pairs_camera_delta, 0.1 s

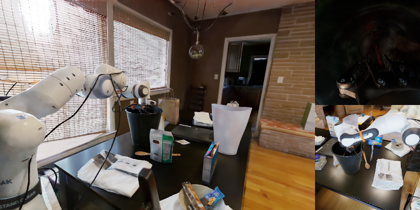R -100 168 1160, 0 100 7, -76 -5 65, 38. Camera 534, 3 -98 -20

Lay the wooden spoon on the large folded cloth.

position x=+0 y=-1 z=+0 rotation rx=+0.1 ry=-0.2 rz=+0.4 grip=-1
